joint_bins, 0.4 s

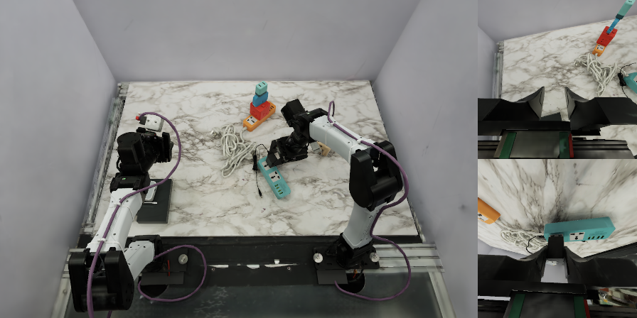R joints 24 106 80 -54 -9 95, 323 -92 91, 7 22 -97, -94 -31 -14, 37. L joints 1 58 33 4 15 5, 339 276 183, 91 -22 -34, -24 -97 0, 45. Camera -168 41 960, 49 -1 -87, -1 -100 0

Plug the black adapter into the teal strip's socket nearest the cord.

128 128 127 130 128 127 0 128 128 128 128 128 128 128
